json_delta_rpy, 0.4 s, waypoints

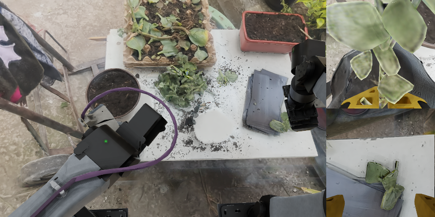R 275 -360 99, -2 -42 -91, -100 1 1, 70. L 202 137 127, 38 20 -90, 61 -79 8, 4. Camera 62 43 719, 35 -4 -94, -4 -100 2

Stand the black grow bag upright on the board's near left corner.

{"right": {"grip": 0.76}, "left": {"position": {"x": 1.9, "y": 2.2, "z": -12.9}, "rotation": {"roll": -0.4, "pitch": -0.3, "yaw": -0.6}, "grip": 0.03}}
